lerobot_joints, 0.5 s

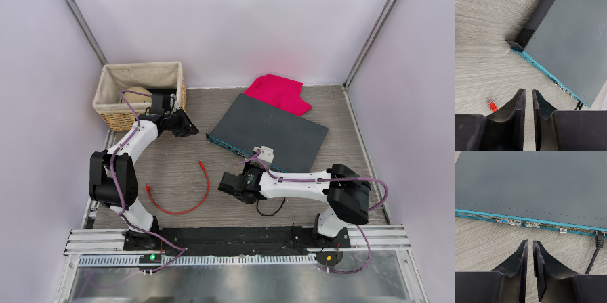R joints 69 92 59 -46 70 87, 242 -77 133, 90 -27 -34, -33 -94 -13, 5. L joints -10 96 71 -25 21 -37, 399 156 134, 53 -46 -72, 16 -78 61, 7. Camera -174 6 951, 50 2 -87, -1 -100 -3
{"right_j1.pos": 69.1, "right_j2.pos": 92.1, "right_j3.pos": 59.0, "right_j4.pos": -46.3, "right_j5.pos": 70.3, "right_j6.pos": 87.1, "right_grip.pos": 6, "left_j1.pos": -9.7, "left_j2.pos": 96.5, "left_j3.pos": 70.8, "left_j4.pos": -24.7, "left_j5.pos": 21.1, "left_j6.pos": -37.3, "left_grip.pos": 8}

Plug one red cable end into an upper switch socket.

{"right_j1.pos": 72.4, "right_j2.pos": 63.8, "right_j3.pos": 27.4, "right_j4.pos": 24.1, "right_j5.pos": 53.9, "right_j6.pos": 24.2, "right_grip.pos": 17, "left_j1.pos": 0.7, "left_j2.pos": 95.1, "left_j3.pos": 87.3, "left_j4.pos": -71.6, "left_j5.pos": 18.4, "left_j6.pos": -16.9, "left_grip.pos": 39}
